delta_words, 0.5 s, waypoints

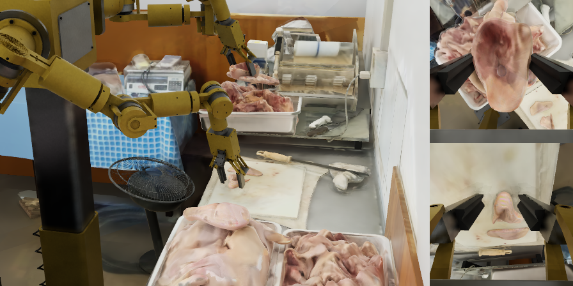R 57 909 1781, 18 93 32, -87 0 49, 55. L 106 657 2171, 31 89 33, 69 2 -72, 80. Camera 940, 0 40 92, 100 0 0

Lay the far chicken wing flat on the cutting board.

R tipaway 0 open 2 L down 55 away 32 ccw 6 close 39
